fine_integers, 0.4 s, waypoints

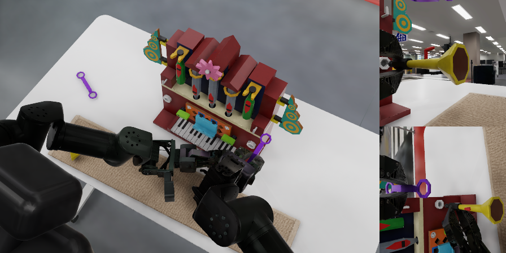R 485 -232 232, 75 -8 -66, 11 99 1, 12. L 513 -184 99, 48 -88 0, 0 0 -100, 18. Camera 5 -327 1204, 42 25 -87, 51 -86 0
48481,-23193,23185,1346,22870,-519,1168,51277,-18405,9871,-4946,19424,-19471,1793

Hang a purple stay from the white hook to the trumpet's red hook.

50416,-19520,22286,471,22267,-236,0,51294,-18384,9874,-4944,19422,-19470,510
